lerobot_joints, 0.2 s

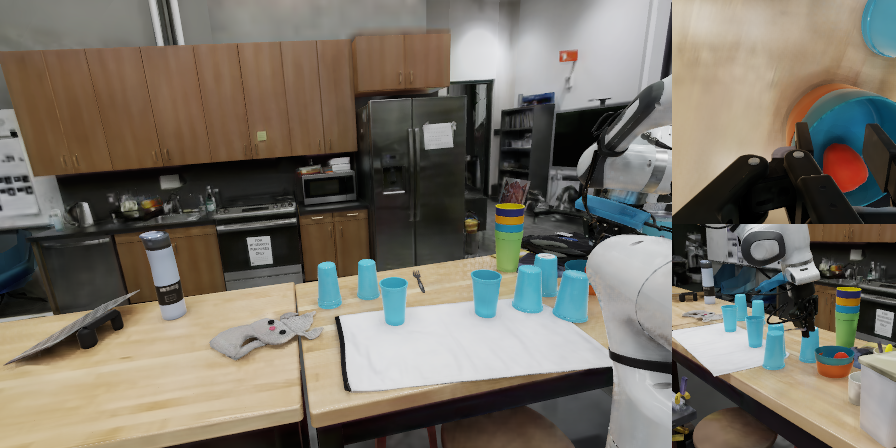R joints 66 -19 -115 -126 -10 145 35, 401 -441 140, 24 -3 -97, 96 19 23, 37. Camera -204 439 494, 94 -24 -25, -27 -96 -9
{"j1.pos": 66.4, "j2.pos": -18.6, "j3.pos": -115.4, "j4.pos": -125.5, "j5.pos": -10.4, "j6.pos": 144.7, "j7.pos": 34.9, "grip.pos": 42}

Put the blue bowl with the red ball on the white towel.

{"j1.pos": 71.1, "j2.pos": -25.9, "j3.pos": -120.9, "j4.pos": -117.8, "j5.pos": -14.1, "j6.pos": 140.8, "j7.pos": 35.5, "grip.pos": 33}
